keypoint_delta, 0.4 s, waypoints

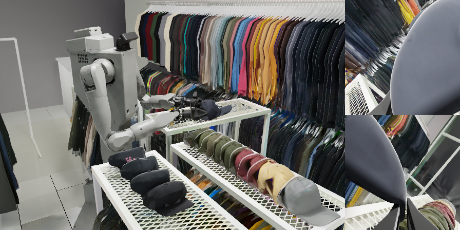R 216 661 1841, 95 -16 -26, -30 -58 -76, 9. L 238 658 2002, 99 12 -10, -15 54 -83, 18. Camera 839, 0 34 94, 100 0 0

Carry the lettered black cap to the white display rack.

R502500498507510513495488484 L500500500503491515498510486
